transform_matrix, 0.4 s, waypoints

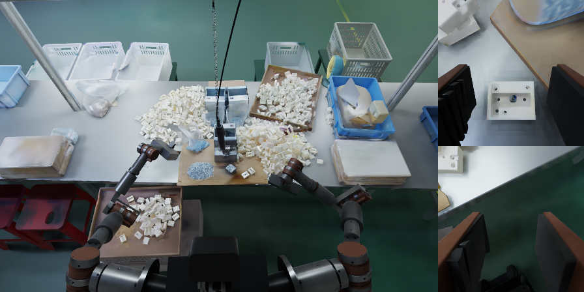R 453 -330 80, 31 -17 -94, -48 -88 0, 31. L 725 253 31, 46 -41 -79, -67 -74 0, 44. Camera -118 -21 1311, 56 1 -83, -1 -100 -2
right matrix: 0.822 -0.481 0.306 0.453 -0.449 -0.877 -0.171 -0.330 0.351 0.003 -0.937 0.080; gripper: 0.031
left matrix: 0.585 -0.670 0.457 0.725 -0.529 -0.742 -0.411 0.253 0.615 -0.001 -0.789 0.031; gripper: 0.044

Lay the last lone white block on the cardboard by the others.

right matrix: 0.822 -0.480 0.306 0.453 -0.449 -0.877 -0.171 -0.330 0.351 0.003 -0.936 0.080; gripper: 0.030
left matrix: 0.591 -0.671 0.448 0.719 -0.529 -0.742 -0.412 0.257 0.609 0.006 -0.793 0.015; gripper: 0.041
